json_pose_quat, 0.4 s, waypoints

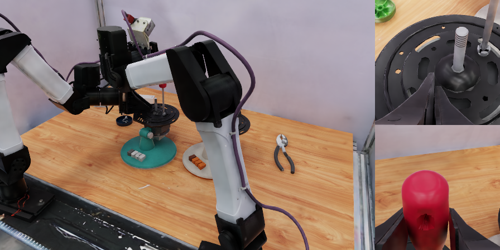R 367 29 297, 95 -31 -1, -31 -95 2, 28. L 370 92 149, 56 -82 -11, -83 -56 -2, 0. Camera -369 -308 585, 81 28 -52, 33 -94 1
{"right": {"position": [0.367, 0.029, 0.297], "rotation": [0.116, 0.704, -0.107, 0.692], "gripper": 0.028}, "left": {"position": [0.370, 0.092, 0.149], "rotation": [0.305, 0.655, -0.357, 0.592], "gripper": 0.000}}

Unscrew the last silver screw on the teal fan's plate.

{"right": {"position": [0.368, 0.031, 0.294], "rotation": [0.121, 0.705, -0.103, 0.691], "gripper": 0.000}}
